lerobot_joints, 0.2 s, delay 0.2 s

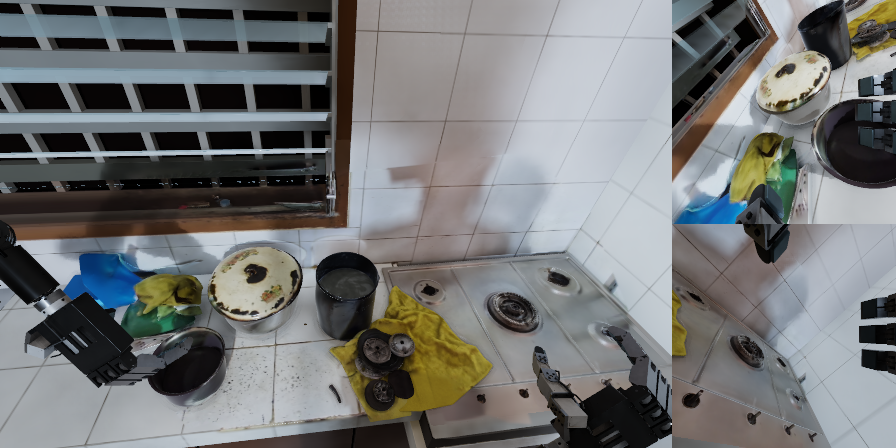R joints 96 -72 -122 -48 85 -126 -8, 391 -468 225, 94 1 -35, -2 100 -4, 114, tips -112 -40 144, -162 -174 131, -137 -196 130, -110 -215 122. L joints -90 -36 -128 100 -93 -136 -33, 457 443 220, 92 0 -39, -12 -95 -28, 114, tips -112 41 144, -162 176 129, -136 196 130, -109 216 121. Torso joints 137. Base. Camera 39 2 823, 79 0 -61, 1 -100 1
{"right_j1.pos": 95.7, "right_j2.pos": -72.3, "right_j3.pos": -122.4, "right_j4.pos": -48.3, "right_j5.pos": 85.3, "right_j6.pos": -125.8, "right_j7.pos": -8.3, "right_grip.pos": 100, "right_thumb_x.pos": -111.9, "right_thumb_y.pos": -40.3, "right_thumb_z.pos": 144.3, "right_index_x.pos": -161.7, "right_index_y.pos": -173.7, "right_index_z.pos": 130.5, "right_middle_x.pos": -136.6, "right_middle_y.pos": -196.1, "right_middle_z.pos": 130.5, "right_ring_x.pos": -110.0, "right_ring_y.pos": -215.1, "right_ring_z.pos": 122.5, "left_j1.pos": -89.6, "left_j2.pos": -36.2, "left_j3.pos": -128.4, "left_j4.pos": 100.0, "left_j5.pos": -93.5, "left_j6.pos": -135.5, "left_j7.pos": -33.4, "left_grip.pos": 100, "left_thumb_x.pos": -111.6, "left_thumb_y.pos": 41.3, "left_thumb_z.pos": 144.1, "left_index_x.pos": -161.9, "left_index_y.pos": 175.5, "left_index_z.pos": 129.5, "left_middle_x.pos": -135.8, "left_middle_y.pos": 196.5, "left_middle_z.pos": 129.6, "left_ring_x.pos": -109.5, "left_ring_y.pos": 215.8, "left_ring_z.pos": 121.4, "t1.pos": 137.0, "forward.pos": 0.0, "left.pos": 0.0, "turn_left.pos": 0.0}

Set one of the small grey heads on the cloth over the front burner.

{"right_j1.pos": 95.7, "right_j2.pos": -72.3, "right_j3.pos": -122.4, "right_j4.pos": -48.2, "right_j5.pos": 85.3, "right_j6.pos": -125.8, "right_j7.pos": -8.3, "right_grip.pos": 100, "right_thumb_x.pos": -111.9, "right_thumb_y.pos": -40.3, "right_thumb_z.pos": 144.3, "right_index_x.pos": -161.7, "right_index_y.pos": -173.7, "right_index_z.pos": 130.5, "right_middle_x.pos": -136.5, "right_middle_y.pos": -196.1, "right_middle_z.pos": 130.5, "right_ring_x.pos": -109.9, "right_ring_y.pos": -215.0, "right_ring_z.pos": 122.5, "left_j1.pos": -89.6, "left_j2.pos": -36.2, "left_j3.pos": -128.4, "left_j4.pos": 100.0, "left_j5.pos": -93.5, "left_j6.pos": -135.5, "left_j7.pos": -33.4, "left_grip.pos": 100, "left_thumb_x.pos": -111.8, "left_thumb_y.pos": 41.3, "left_thumb_z.pos": 144.1, "left_index_x.pos": -161.8, "left_index_y.pos": 175.5, "left_index_z.pos": 129.5, "left_middle_x.pos": -135.3, "left_middle_y.pos": 196.0, "left_middle_z.pos": 129.8, "left_ring_x.pos": -109.6, "left_ring_y.pos": 215.9, "left_ring_z.pos": 121.3, "t1.pos": 137.0, "forward.pos": 16.7, "left.pos": 10.2, "turn_left.pos": -0.3}
